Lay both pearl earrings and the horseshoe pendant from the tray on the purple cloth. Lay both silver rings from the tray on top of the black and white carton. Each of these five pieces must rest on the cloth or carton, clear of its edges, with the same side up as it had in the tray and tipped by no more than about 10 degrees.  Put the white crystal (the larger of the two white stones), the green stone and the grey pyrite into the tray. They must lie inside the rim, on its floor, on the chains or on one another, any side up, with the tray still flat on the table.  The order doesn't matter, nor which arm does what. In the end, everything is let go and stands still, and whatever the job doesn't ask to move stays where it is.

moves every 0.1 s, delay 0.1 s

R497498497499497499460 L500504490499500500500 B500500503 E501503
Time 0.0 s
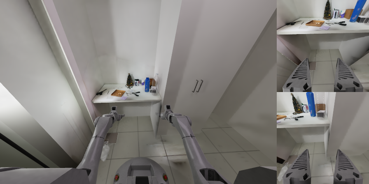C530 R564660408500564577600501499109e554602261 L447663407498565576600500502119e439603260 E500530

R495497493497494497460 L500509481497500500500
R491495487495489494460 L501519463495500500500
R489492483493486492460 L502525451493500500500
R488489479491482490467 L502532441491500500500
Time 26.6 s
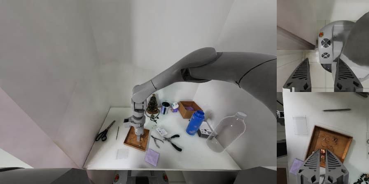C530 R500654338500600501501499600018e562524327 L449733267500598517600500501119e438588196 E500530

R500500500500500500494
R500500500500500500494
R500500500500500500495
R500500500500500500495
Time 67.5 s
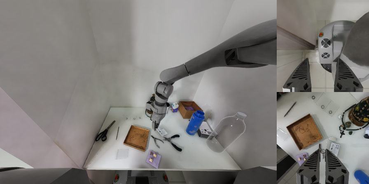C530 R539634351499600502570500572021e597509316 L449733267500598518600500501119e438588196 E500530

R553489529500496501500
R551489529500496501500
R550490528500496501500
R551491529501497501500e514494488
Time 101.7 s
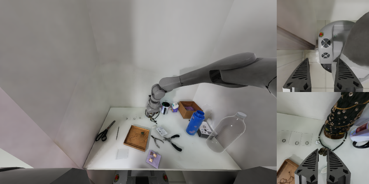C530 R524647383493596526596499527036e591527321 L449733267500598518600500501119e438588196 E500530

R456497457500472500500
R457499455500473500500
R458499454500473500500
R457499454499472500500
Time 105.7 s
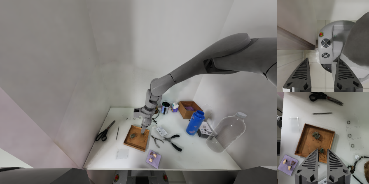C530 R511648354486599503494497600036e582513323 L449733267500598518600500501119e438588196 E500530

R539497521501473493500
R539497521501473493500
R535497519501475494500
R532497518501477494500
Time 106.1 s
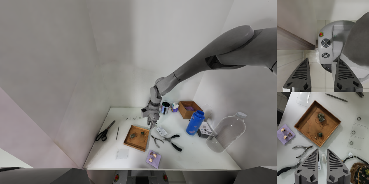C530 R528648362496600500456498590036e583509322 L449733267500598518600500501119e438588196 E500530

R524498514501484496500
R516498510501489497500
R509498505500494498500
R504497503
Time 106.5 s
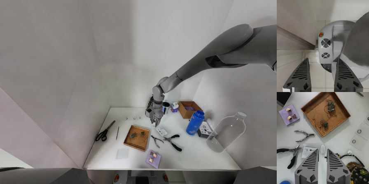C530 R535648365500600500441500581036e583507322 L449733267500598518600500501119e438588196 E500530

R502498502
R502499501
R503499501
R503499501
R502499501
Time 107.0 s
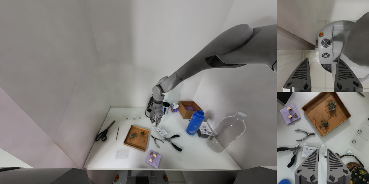C530 R535648366500600500441500580036e583507322 L449733267500598518600500501119e438588196 E500530

hold
hold
hold
R500500500500496500528
R500500500500493500528
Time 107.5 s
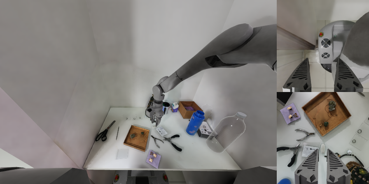C530 R535648366501600500438500578055e583507322 L449733267500598518600500501119e438588196 E500530

R499501500500485500515
R499501500500479500500
R498501498499475501500
R498502499499473501500
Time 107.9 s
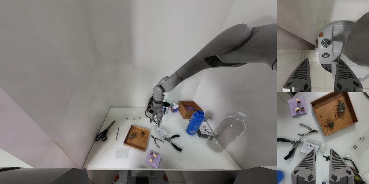C530 R536648366501600500419500559062e582507322 L449733267500598518600500501119e438588196 E500530

R497502499500473501500
R497504497499473501500
R497504496499473500500
R498504496499473500500
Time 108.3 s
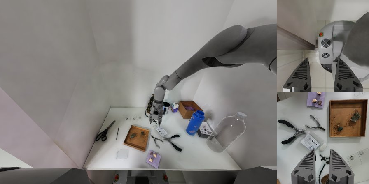C530 R536648368501600501403500523062e581507323 L449733267500598518600500501119e438588196 E500530

R497504495499473501500
R498505495499473501500
R498505495498474500500
R498505495498474500500
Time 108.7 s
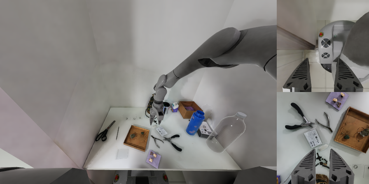C530 R536649368500600501401501484062e578508323 L449733267500598518600500501119e438588196 E500530

R496504495499476501500
R494503495499480501500
R495506495499485501500
R495508495499489501500
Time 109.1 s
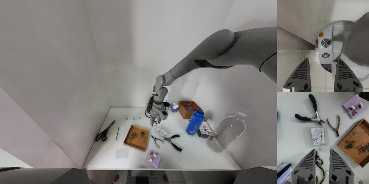C530 R536650368500600502411501455062e575509324 L449733267500598518600500501119e438588196 E500530

R495510495499495501500
R494512495
R495511496e500513502
R495509498
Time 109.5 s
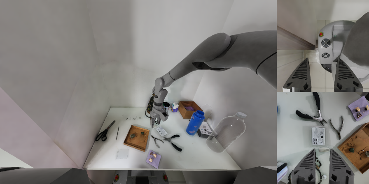C530 R536654367500600501413501451062e575511325 L449733267500598518600500501119e438588196 E500530

R496507498
R497505498
R496504499
R496504499
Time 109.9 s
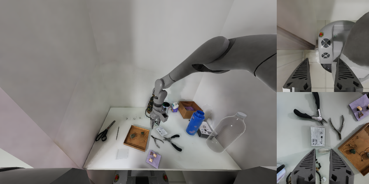C530 R536655367500600501413500451062e575513325 L449733267500598518600500501119e438588196 E500530

R496503499
R496502499
R496502499499500500495
R496502499499500500495
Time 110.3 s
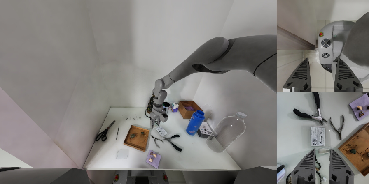C530 R536655368501600501413501451059e575513325 L449733267500598518600500501119e438588196 E500530

R496502496499500501494
R496501497499500501494
R497500499500500501494
R498500500500500500494
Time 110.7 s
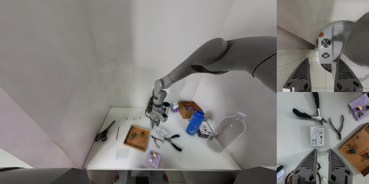C530 R535656366500600500413500451051e575514325 L449733267500598518600500501119e438588196 E500530

R499500500500500500494
hold
hold
hold
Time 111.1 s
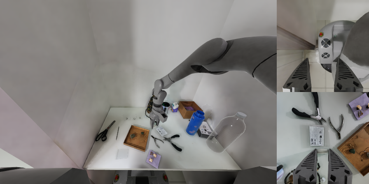C530 R535656367500600500413500451049e575513325 L449733267500598518600500501119e438588196 E500530

R500500500500500500507
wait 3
R500492500
R500483500
R495475496
R489472492500501500500
R477481482500504500500
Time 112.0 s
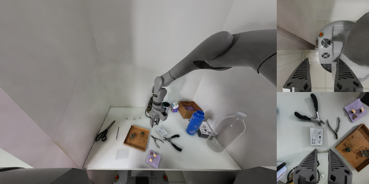C530 R532647363499600499412499453049e574508324 L449733267500598518600500501119e438588196 E500530

R468491474501506499500
R459497468501507500500
R455498465501507500500
R456499465501507500500
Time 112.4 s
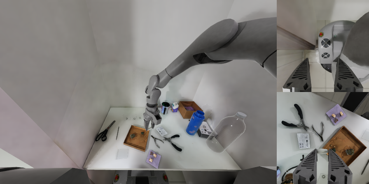C530 R515646349499600499407499463049e568503324 L449733267500598518600500501119e438588196 E500530

R458499465501507500500
R468505474501505499500
R477511482501503499500
R487516489
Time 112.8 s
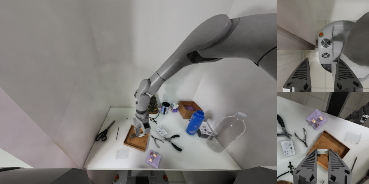C530 R502648339500600500405500470049e562504324 L449733267500598518600500501119e438588196 E500530

R494517493
R499514498
R501511501
R501509503
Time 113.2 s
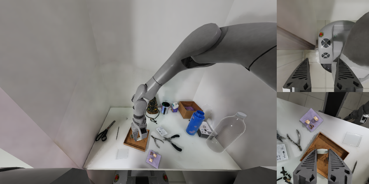C530 R501653337500600500405500470049e559507325 L449733267500598518600500501119e438588196 E500530

R501507503
R501504503
R501502502
R501502503
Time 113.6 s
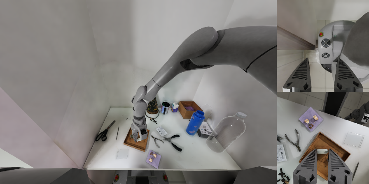C530 R501654337500600500405500470049e559509325 L449733267500598518600500501119e438588196 E500530

R501501503
R501501502
R501501502
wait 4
R500500500500500500514
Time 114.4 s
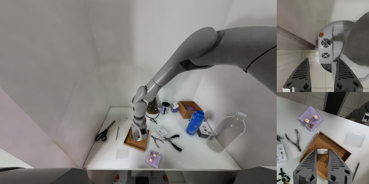C530 R501654338500600500405500470049e559509325 L449733267500598518600500501119e438588196 E500530

R500500500500501500511
R500500500500501500506
hold
hold
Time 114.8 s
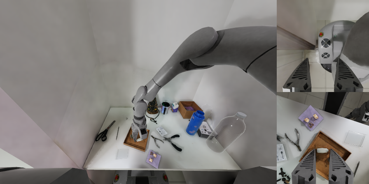C530 R501654338500600500405500470059e559508325 L449733267500598518600500501119e438588196 E500530

hold
R500493499
R501486500
R502472501
R503461500
R507458501
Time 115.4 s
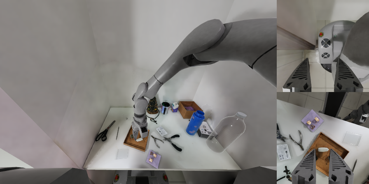C530 R503646337500600500404500471059e562502323 L449733267500598518600500501119e438588196 E500530

R511460501
R509470501
R505478501
R502488499
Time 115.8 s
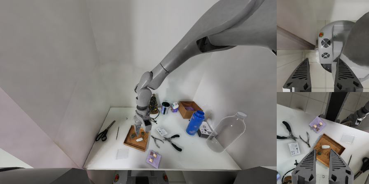C530 R507634338500600500404500471059e566493321 L449733267500598518600500501119e438588196 E500530

R500494499
R499497499
R498498499
R498498499
R498498499
R499498499
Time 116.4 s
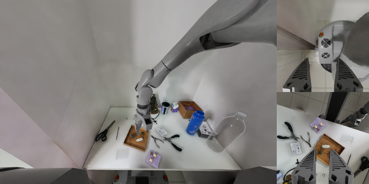C530 R507633338500600500404500471059e567492320 L449733267500598518600500501119e438588196 E500530

hold
hold
hold
hold
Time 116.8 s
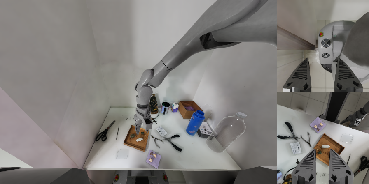C530 R506633338500600500404500471059e566492320 L449733267500598518600500501119e438588196 E500530

hold
hold
hold
hold
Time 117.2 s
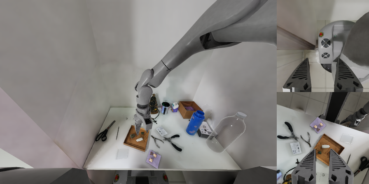C530 R506633337500600500404500471059e566492320 L449733267500598518600500501119e438588196 E500530

hold
hold
hold
hold
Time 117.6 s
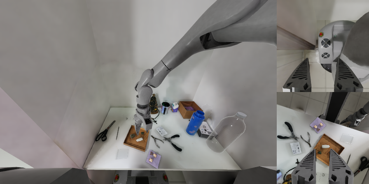C530 R506633337500600500404500471059e566492320 L449733267500598518600500501119e438588196 E500530

hold
hold
hold
hold
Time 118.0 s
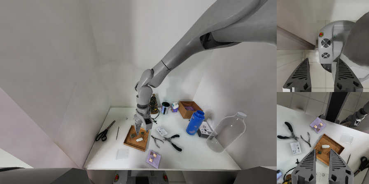C530 R506633337500600500404500471059e566492320 L449733267500598518600500501119e438588196 E500530

done
